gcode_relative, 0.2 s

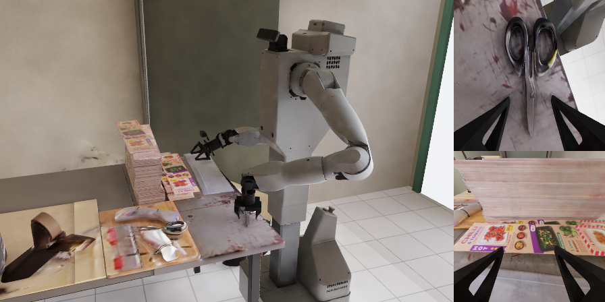R 439 -244 145, 92 -1 -38, -1 -100 0, 89. L 342 250 16, -10 -24 -97, -91 41 0, 71. Camera 981 1690 899, -33 -88 -34, -94 35 0

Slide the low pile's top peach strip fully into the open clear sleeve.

T2 G91 G1 X0.0 Y0.0 Z0.0 A0.0 B0.0 C0.0 S79.8
